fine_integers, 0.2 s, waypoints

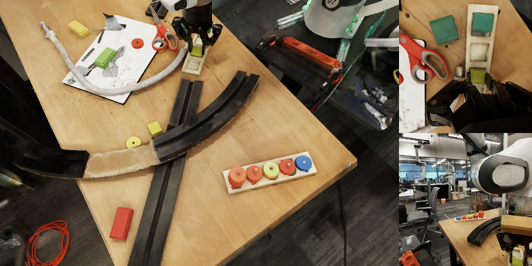R 386 -197 27, 0 0 -100, -51 86 0, 31. Camera 781 219 606, -31 -33 -89, -71 70 -1
38622,-19741,2658,8288,-30294,-59,3100

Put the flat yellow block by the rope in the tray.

38615,-19729,2756,8295,-30317,37,4447
